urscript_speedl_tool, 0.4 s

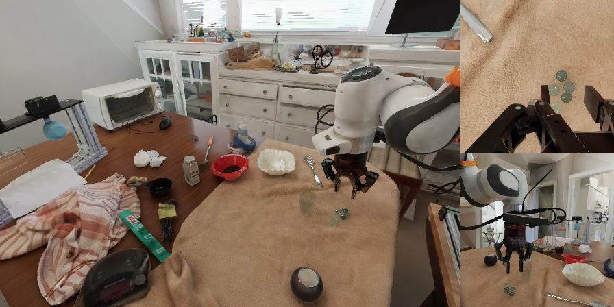R 320 440 492, 18 98 9, 70 -6 -71, 43. Camera 529, -2 52 85, 100 3 0

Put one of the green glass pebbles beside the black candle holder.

speedl(in_tool([0.015, 0.021, 0.047, 0.09, -0.26, -0.15]), a=5)
rq_move(139)
